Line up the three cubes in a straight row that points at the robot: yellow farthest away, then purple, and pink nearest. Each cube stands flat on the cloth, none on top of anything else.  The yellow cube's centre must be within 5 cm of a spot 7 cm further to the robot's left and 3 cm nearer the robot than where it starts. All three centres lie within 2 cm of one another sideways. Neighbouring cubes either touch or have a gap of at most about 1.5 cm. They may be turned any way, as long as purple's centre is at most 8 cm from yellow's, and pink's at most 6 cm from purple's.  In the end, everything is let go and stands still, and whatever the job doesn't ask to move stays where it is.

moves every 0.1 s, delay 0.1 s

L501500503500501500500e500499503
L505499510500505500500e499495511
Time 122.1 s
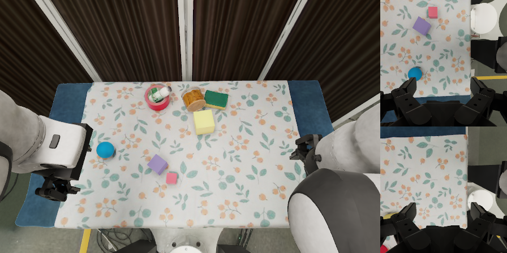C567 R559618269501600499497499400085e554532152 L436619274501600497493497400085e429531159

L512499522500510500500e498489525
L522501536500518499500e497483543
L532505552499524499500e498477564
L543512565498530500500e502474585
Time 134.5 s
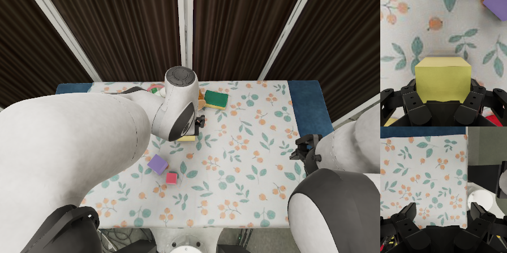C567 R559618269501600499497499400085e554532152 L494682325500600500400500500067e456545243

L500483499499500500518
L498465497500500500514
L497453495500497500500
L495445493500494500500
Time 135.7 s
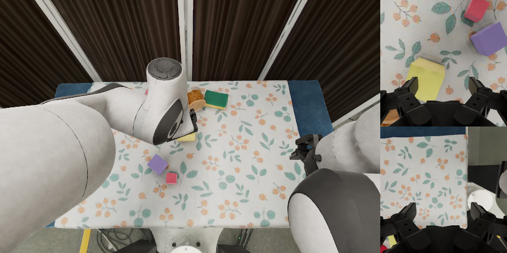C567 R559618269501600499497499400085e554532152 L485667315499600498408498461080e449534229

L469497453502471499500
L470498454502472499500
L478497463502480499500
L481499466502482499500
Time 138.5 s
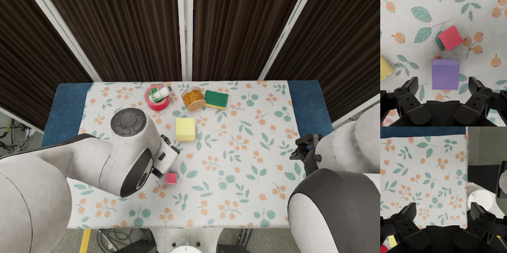C567 R559618269501600499497499400085e554532152 L469675293500600500442500419080e442528218

hold
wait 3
L500513501
L500525503499501500500
L500535503
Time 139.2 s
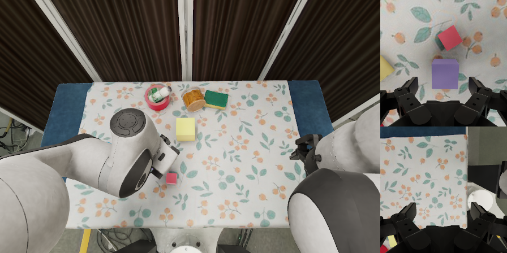C567 R559618269501600499497499400085e554532152 L469675292500600500441500419080e442528219

L501542504
L502541505
L503537505
L503529506
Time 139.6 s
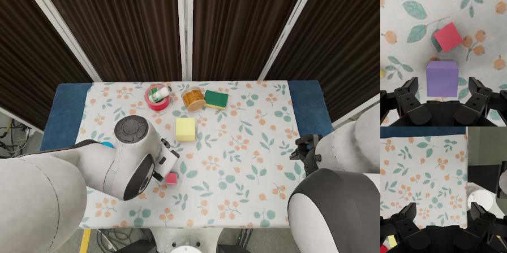C567 R559618269501600499497499400085e554532152 L468682291499600500442499419080e445530223

L504522509
L504516510500502498460
L504513510500502498460
L504510509500502498460
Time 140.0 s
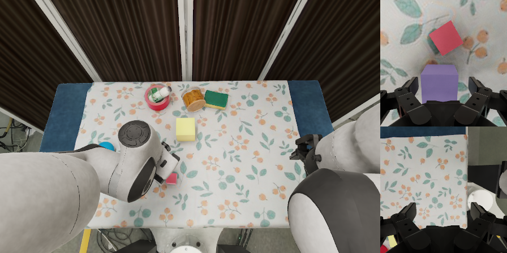C567 R559618269501600499497499400085e554532152 L468686291499600500441499419064e447532227

L504509509500501499460
L502503503500501499460
L500497498500501499460
L500488499500501499460
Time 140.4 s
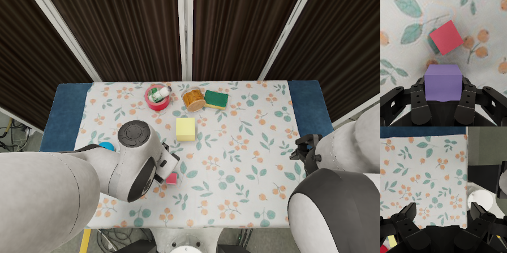C567 R559618269501600499497499400085e554532152 L468686291499600500441499419047e447532227

L501479500
L501480500
L501484500
L501492499
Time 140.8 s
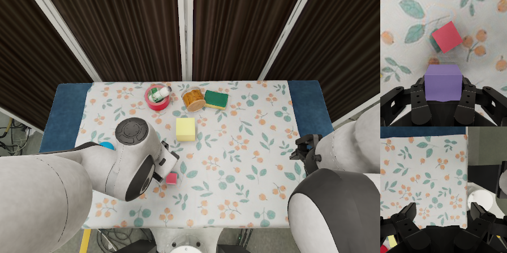C567 R559618269501600499497499400085e554532152 L468682291499600500441500419047e446531224

L500498498
L500501497
L500502498
hold
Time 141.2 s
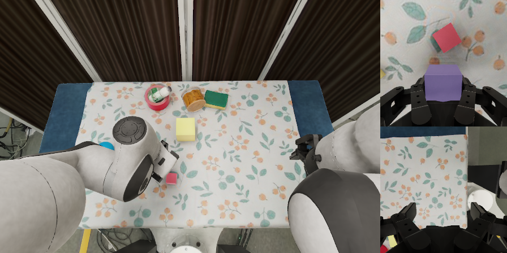C567 R559618269501600499497499400085e554532152 L468681291500600500441500419047e444530223

hold
hold
hold
L508500506499507500490
L516499511499513499490
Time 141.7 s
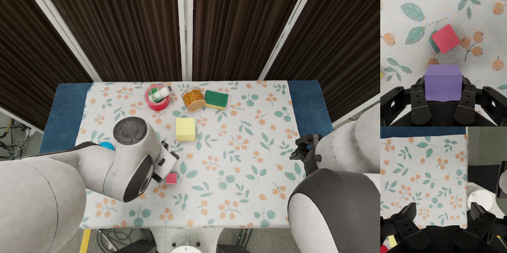C567 R559618269501600499497499400085e554532152 L468681291499600500440500420047e445530222

L523499515500519499490
L527500518500523499490
L528502518500525500490
L528505518499526500490
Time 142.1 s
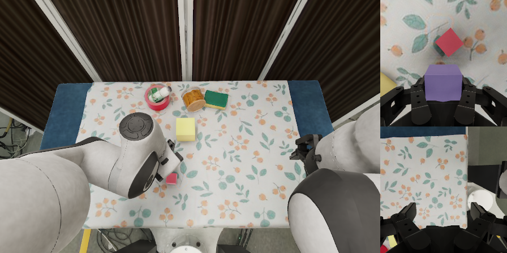C567 R559618269501600499497499400085e554532152 L473679293500600501426501432047e445530223

L527508519499526500490
L526509520499526501490
L525509520499526501490
L524509521499526501490
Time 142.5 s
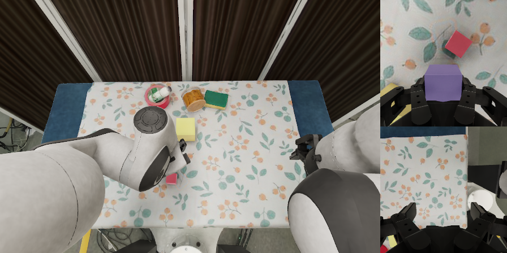C567 R559618269501600499497499400085e554532152 L481678297500600501410500457047e448532225

L524509521499526500490
L524510522499526500490
L524512522499526500490
L523513521499523500490
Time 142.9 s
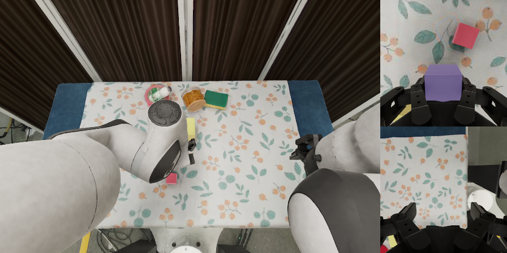C567 R559618269501600499497499400085e554532152 L487678300500600501402500479047e450533228

L519513519499518500490
L515515517499512499490
L512516515499507499490
L509516514499504499490
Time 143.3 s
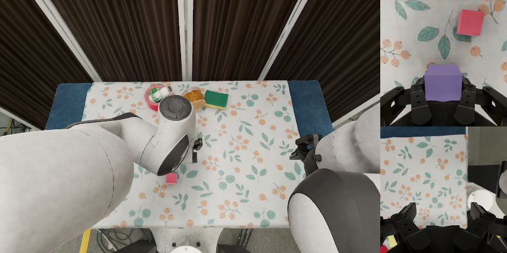C567 R559618269501600499497499400085e554532152 L492680304499600501400499496047e452536231

L508516514499503499490
L508514512
L507514512
L507515511
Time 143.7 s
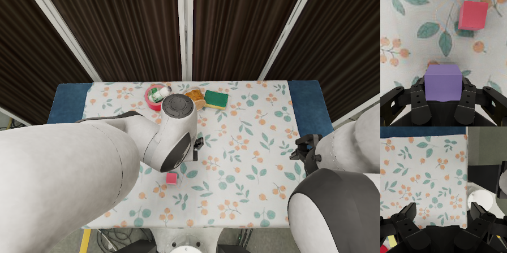C567 R559618269501600499497499400085e554532152 L492682306499600500400499499047e453538234

L506514511
L506512510
L506510509
L506509508
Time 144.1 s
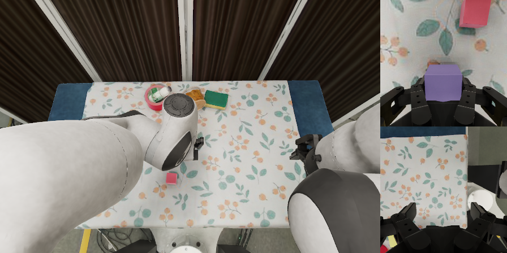C567 R559618269501600499497499400085e554532152 L493684306499600499400499499047e454539236

L506508508
L505507507
L503506506
L502504504
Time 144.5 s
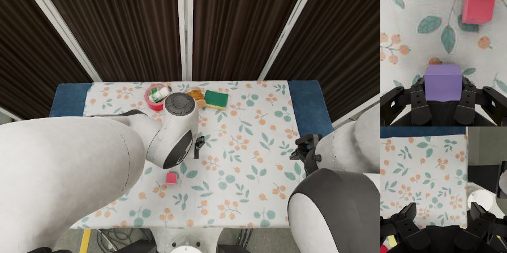C567 R559618269501600499497499400085e554532152 L494685308500600499400500500047e454540237

L501501501
hold
hold
hold
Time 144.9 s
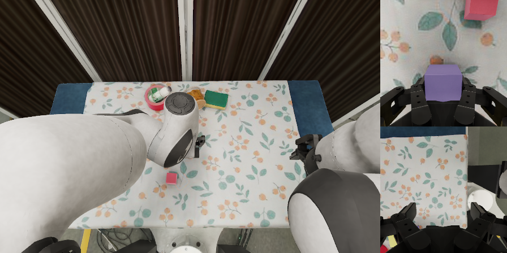C567 R559618269501600499497499400085e554532152 L494686309500600499400500500047e454541238

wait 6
L499499499500500501529
L500498500500500501529
L499484498500500501529
L498470496500499501523
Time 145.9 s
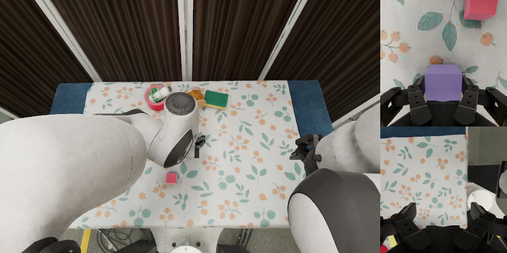C567 R559618269501600499497499400085e554532152 L494686309500600500400500500060e454540238

L496461493500499501509
L495457489
L489462476499500501490
L485470464499501501490
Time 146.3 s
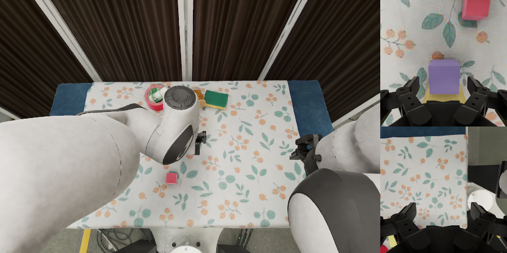C567 R559618269501600499497499400085e554532152 L494678309500600501400500501076e452537234

L480482452499502501490
L477491444
L477495446499502500500
L479498451
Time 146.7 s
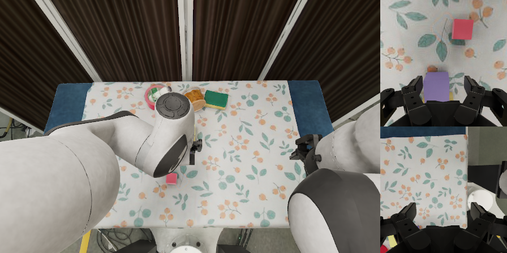C567 R559618269501600499497499400085e554532152 L489674297499600499400499502066e448532225

L482499458500502499500
L486499464
L489498470
L491497475501501499500
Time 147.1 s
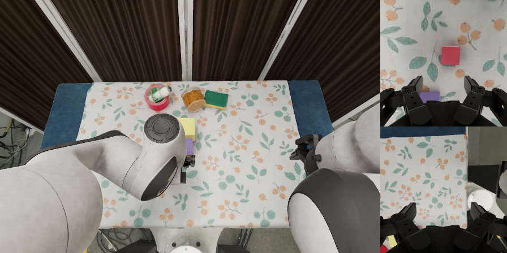C567 R559618269501600499497499400085e554532152 L485676288499600499400499504066e445529220

L494496482
L496497485
L497499488
L497501489
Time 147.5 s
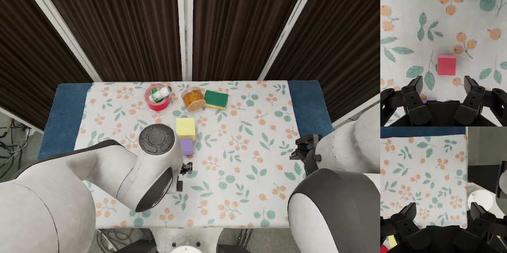C567 R559618269501600499497499400085e554532152 L483676284499600500400499505066e444528218

L497502489
L497503489
L497503489
L498502491
